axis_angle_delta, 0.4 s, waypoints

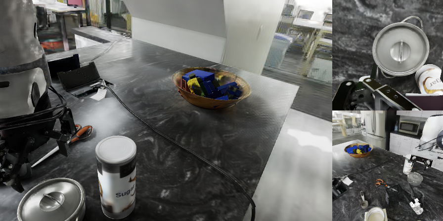R 444 27 146, 1 -1 -100, 100 7 1, 90. Camera 307 -280 469, 75 39 -53, 50 -86 9

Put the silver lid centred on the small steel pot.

position: 0.0 0.0 1.7; rotation: 0.68 0.54 0.50 1.1; gripper: 9.0
